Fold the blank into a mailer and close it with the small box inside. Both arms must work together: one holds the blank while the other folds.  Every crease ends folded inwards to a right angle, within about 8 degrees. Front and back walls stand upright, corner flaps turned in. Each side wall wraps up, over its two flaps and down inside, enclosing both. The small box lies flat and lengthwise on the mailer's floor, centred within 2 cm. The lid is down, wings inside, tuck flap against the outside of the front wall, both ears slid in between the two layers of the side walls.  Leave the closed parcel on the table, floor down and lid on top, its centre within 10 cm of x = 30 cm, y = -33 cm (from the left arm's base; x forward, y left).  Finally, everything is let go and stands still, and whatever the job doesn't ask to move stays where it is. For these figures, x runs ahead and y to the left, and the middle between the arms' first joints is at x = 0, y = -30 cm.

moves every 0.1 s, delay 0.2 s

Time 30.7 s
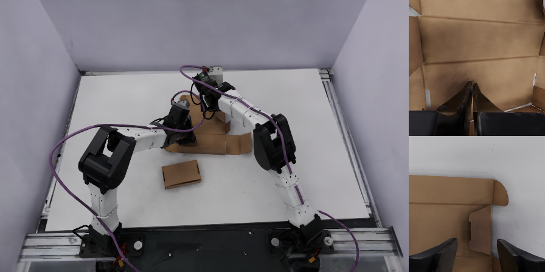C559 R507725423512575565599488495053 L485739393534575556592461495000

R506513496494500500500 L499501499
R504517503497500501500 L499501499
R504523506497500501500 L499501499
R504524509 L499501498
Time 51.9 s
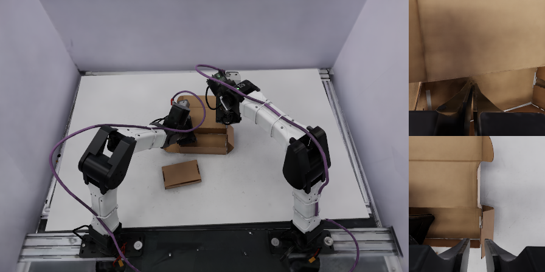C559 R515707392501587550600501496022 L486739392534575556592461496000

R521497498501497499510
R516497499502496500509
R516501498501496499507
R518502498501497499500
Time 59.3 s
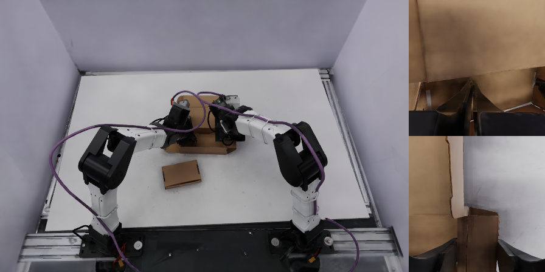C559 R519735390506587548600495497047 L486739392534575556592461496000

R509501496
R512490495
R513479496
R513468496
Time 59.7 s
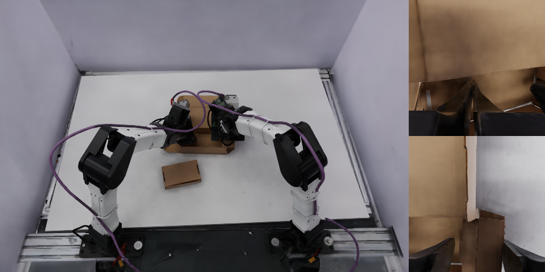C559 R516735391500587549600501498059 L486739392534575556592461496000

R512457498
R512461499
R514470496
R530480493500501498490
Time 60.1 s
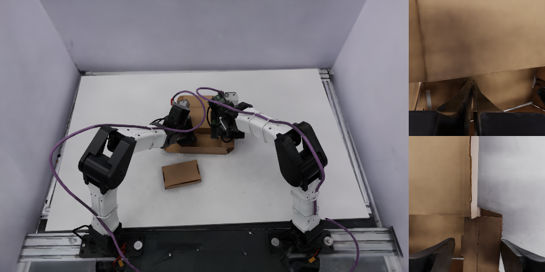C559 R515730391500588548600500499059 L486739392534575556592461496000

R545485492499501498491
R546487493500501498493
R553489494500501498489
R552491495501499498489
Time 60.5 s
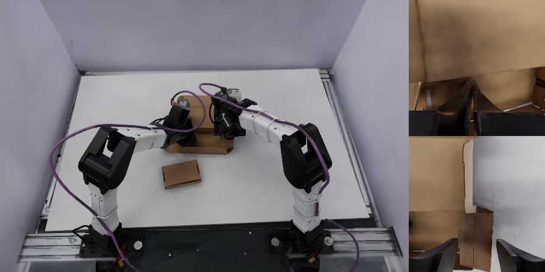C559 R519726390500588548600501497051 L486739392534575556592461496000

R544494494500497497492
R533494495500497497500
R519492496501497497500
R512504494501497498500
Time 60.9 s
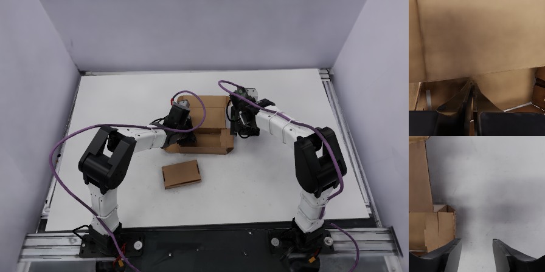C559 R532725390501588547600502494041 L486739392534575556592461496000

R511514493501497498500
R511523492500498497500
R511526494500498497500
R510517497501498498500
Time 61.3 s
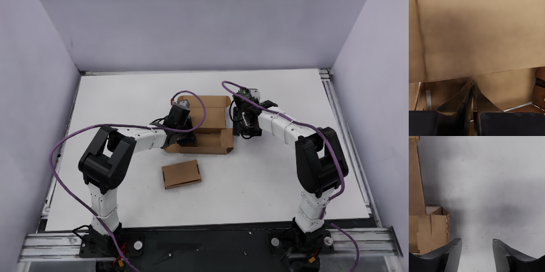C559 R533728390501588548600502495041 L486739392534575556592461496000

R510513497500498497500
R505508496499498497500
R500505495499499496500
R496503494498499496500
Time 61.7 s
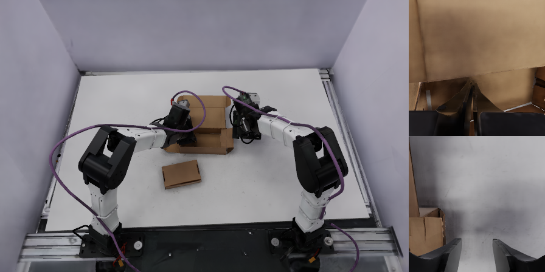C559 R533732391499587550600503496041 L486739392534575556592461496000

R493499495498499496500
R499495498499500496500
R502493499500502496500
R504494497499502496500
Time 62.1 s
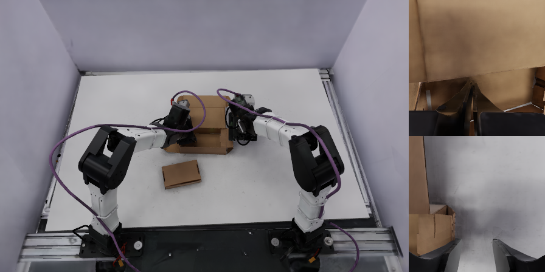C559 R528733390498587549600503499041 L486739392534575556592461496000

R504496496499502496500
R505497497499502496500
R505498497499502495500
R505498497498503495500
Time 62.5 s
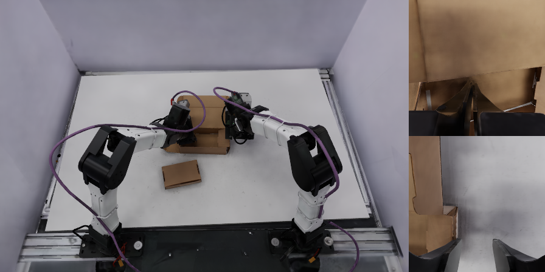C559 R525731390497587549600504499041 L486739392534575556592461496000

R503498497499502495500
R505498497499502495500
R509498496499502495500
R510498497499502496500
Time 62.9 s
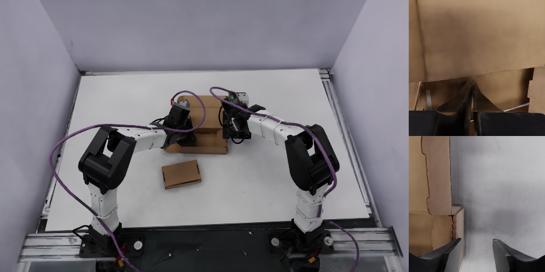C559 R523731390497587549600503499041 L486739392534575556592461496000

R510499497499502496500
R510498497499502496500
R510498497499502496500
R509498497499502496500
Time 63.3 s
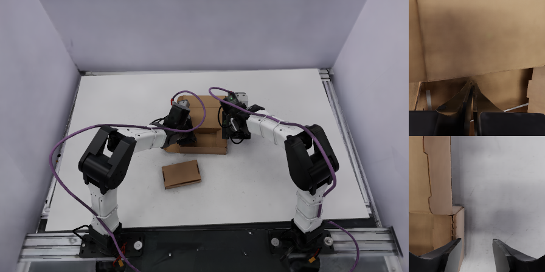C559 R523731390498587549600503499041 L486739392534575556592461496000

R508498499499501497500
R505498500
R503498501
R502499501
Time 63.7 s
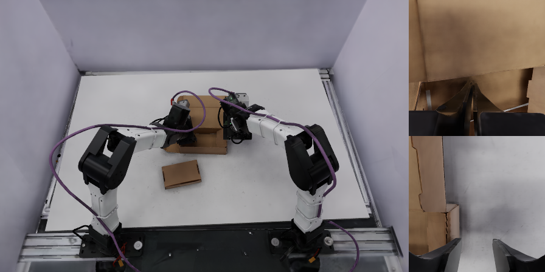C559 R525731389501588548600500498041 L486739392534575556592461496000

R502499501
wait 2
R500482502
R501465503
R501466503
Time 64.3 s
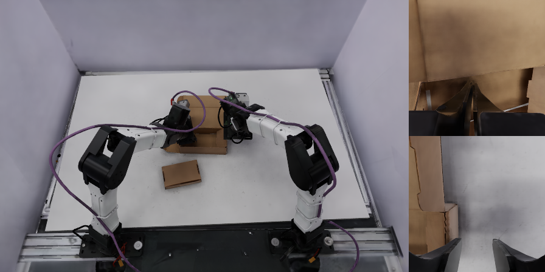C559 R525731389502588548600499497041 L486739392534575556592461496000

R502477500
R495493495499500500509
R486499494499500499509
R474499498500500500512
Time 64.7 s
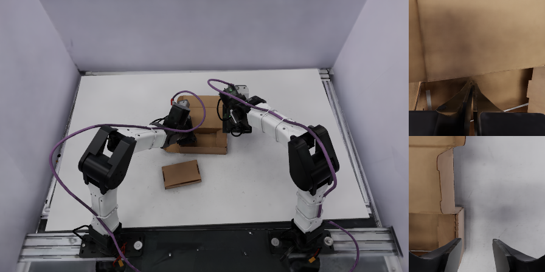C559 R524723391502587549600500497041 L486739392534575556592461496000

R466502499500500500506
R474508497
R488510495
R500517496498502499500
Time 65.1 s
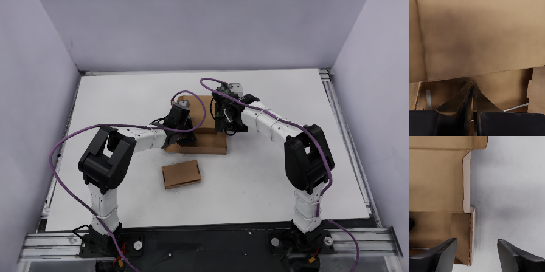C559 R517721392501587550600500499053 L486739392534575556592461496000

R502522498
R502529499
R503536498
R507537497
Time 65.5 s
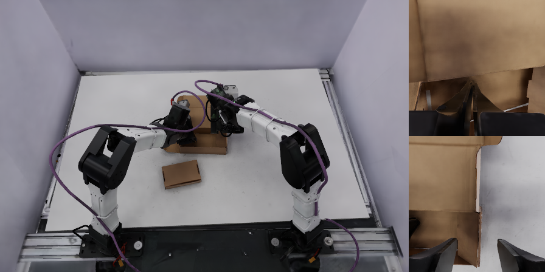C559 R515723391501587549600500499053 L486739392534575556592461496000

R511534498
R514527498
R516520500
R513514501
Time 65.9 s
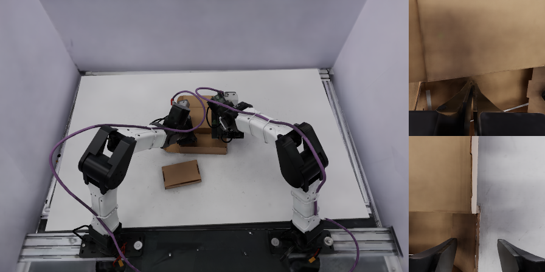C559 R516731390502588548600499498053 L486739392534575556592461496000

R508509500
R503506499
R502505497
R503505496
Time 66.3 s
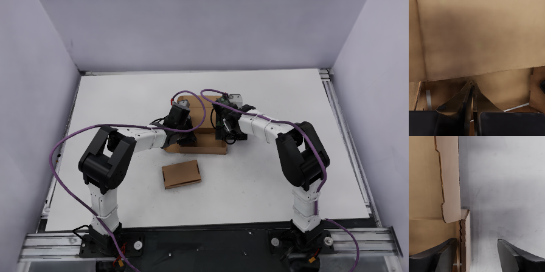C559 R520734391503587548600499496053 L486739392534575556592461496000

R500506495499498501483
R497506495499498500483
R493504496499498501487
R494503497
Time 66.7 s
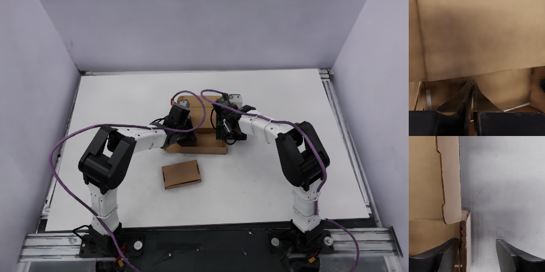C559 R520735391503587549600499496044 L486739392534575556592461496000

R493503498499499500481
R491503498499499500481
R491503498499500500468
R496503499499501499480
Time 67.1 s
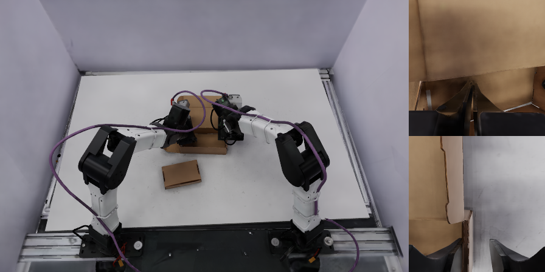C559 R518735391501587549600500497026 L486739392534575556592461496000

R499503499499501498489 L498500501
R499504498499501499494 L498501501
R500503499499501499494 L498501501
R500503499499501499494 L498501501
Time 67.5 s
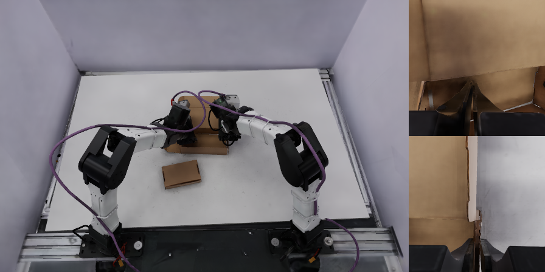C559 R517735391501587549600500498006 L486739392535575556592461496000

R500503499 L498501501
R500503499 L498501501
R500503499
R499503499
R499503499
R500503499
